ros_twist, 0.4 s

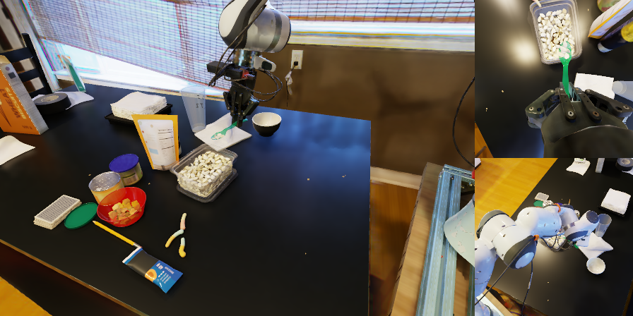R 645 -66 135, 3 27 -96, 99 -11 0, 17. Camera 201 499 515, 50 -63 -59, -80 -60 -5

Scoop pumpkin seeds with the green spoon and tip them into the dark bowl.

twist: {linear: {x: -0.037, y: -0.234, z: 0.015}, angular: {x: 0.02, y: 0.00, z: -0.34}}
gripper: {position: 0.000}
